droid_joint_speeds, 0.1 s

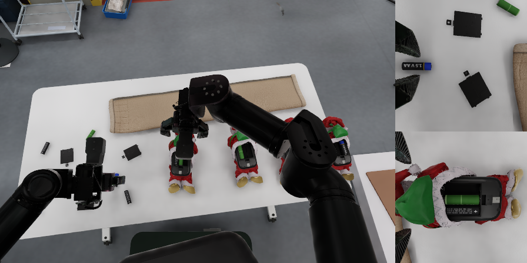R joints -78 -8 90 -54 27 -38 66, 506 24 82, 6 8 -99, 4 100 9, 94. L joints -13 54 -26 -112 112 54 66, 370 269 29, 28 0 -96, -1 -100 0, 30. Camera 152 -10 922, 41 -2 -91, -1 -100 1

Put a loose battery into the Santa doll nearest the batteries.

[0.06, 0.15, 0.08, 0.31, 0.13, -0.10, -0.22, 0.00, 0.02, -0.06, -0.04, 0.06, -0.14, -0.01, -0.08, 0.68]
